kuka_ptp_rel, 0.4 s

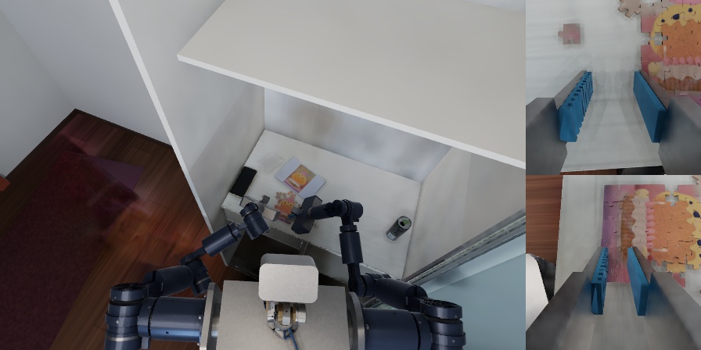R joints -68 105 88 -79 18 86 -60, 473 -43 28, 19 54 -82, 93 -38 -3, 15. L joints -113 -110 144 -76 9 80 -34, 522 62 31, 46 -20 -87, -41 -91 0, 31. Camera -83 37 1326, 51 3 -86, 5 -100 -1

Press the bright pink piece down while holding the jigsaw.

R: PTP_REL {A1 -7.49, A2 4.74, A3 -5.95, A4 -16.01, A5 -16.52, A6 3.68, A7 19.95}
R: GRIP(15.1)
L: PTP_REL {A1 5.72, A2 8.74, A3 0.02, A4 -22.08, A5 -1.89, A6 11.17, A7 4.05}
L: GRIP(30.1)
